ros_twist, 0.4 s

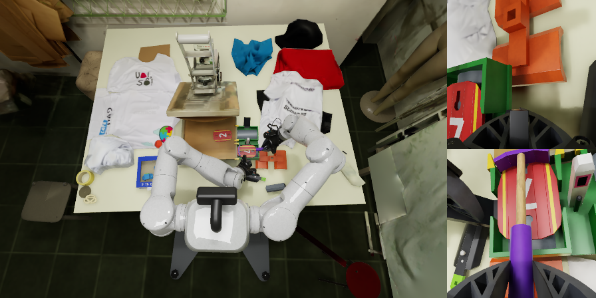R 390 -240 146, -20 50 -84, 97 -2 -24, 19. L 316 -162 94, 52 -43 -74, -82 -1 -57, 10. Camera -15 -31 1343, 32 2 -95, 2 -100 -1

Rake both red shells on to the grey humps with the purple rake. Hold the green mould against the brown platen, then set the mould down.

right_twist: {linear: {x: -0.003, y: 0.037, z: -0.005}, angular: {x: 0.00, y: 0.00, z: 0.00}}
right_gripper: {position: 0.000}
left_twist: {linear: {x: 0.000, y: 0.000, z: 0.000}, angular: {x: 0.00, y: 0.00, z: 0.00}}
left_gripper: {position: 0.000}
